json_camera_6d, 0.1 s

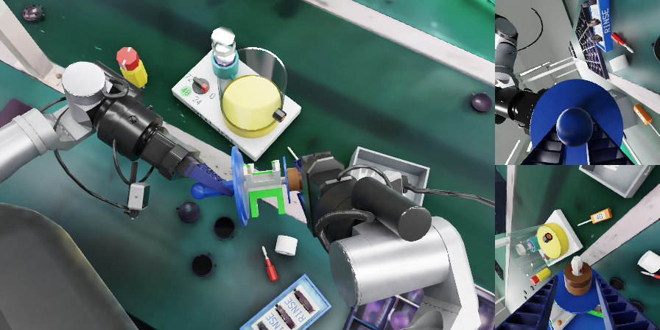R 84 23 731, -18 -28 94, 15 94 31, 52. L -32 43 751, 81 58 -5, 9 -3 100, 22. Camera 869, 0 -32 -95
{"right": {"position": [0.084, 0.023, 0.731], "rotation": [0.973, -0.193, 0.124, 0.148, 0.941, 0.306], "gripper": 0.052}, "left": {"position": [-0.032, 0.043, 0.751], "rotation": [-0.580, 0.812, 0.072, 0.086, -0.027, 0.996], "gripper": 0.022}}

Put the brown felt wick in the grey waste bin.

{"right": {"position": [0.083, 0.022, 0.740], "rotation": [0.974, -0.193, 0.122, 0.148, 0.941, 0.305], "gripper": 0.026}, "left": {"position": [-0.032, 0.043, 0.752], "rotation": [-0.579, 0.812, 0.073, 0.086, -0.027, 0.996], "gripper": 0.000}}
